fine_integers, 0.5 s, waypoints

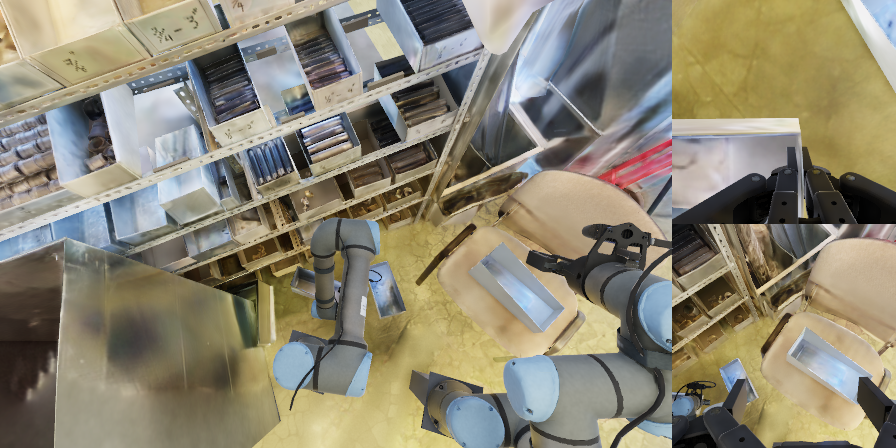R 377 -289 1094, 49 1 -87, 1 -100 0, 88. L 301 202 197, 0 21 -98, -6 -98 -21, 4. Camera 112 54 1760, 33 19 -93, 27 -96 -10
37714,-28941,109361,-30337,-153,-7881,8758,30107,20151,19742,-29264,880,88,446

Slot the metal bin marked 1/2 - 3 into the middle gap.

37715,-28941,109362,-30338,-153,-7881,8760,28076,14673,38443,-28281,4602,3483,36
